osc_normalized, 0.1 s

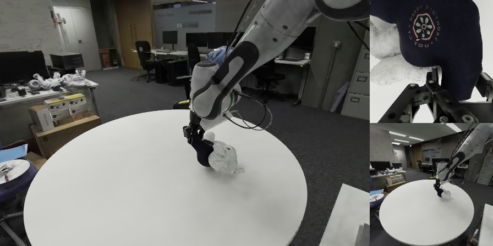R 663 -56 133, 23 -10 -97, 13 99 -7, 53. Camera 153 519 579, 64 -64 -43, -72 -70 -3

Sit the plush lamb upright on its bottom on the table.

[-0.027, -0.002, -0.010, -0.033, 0.089, 0.047, 0.70]
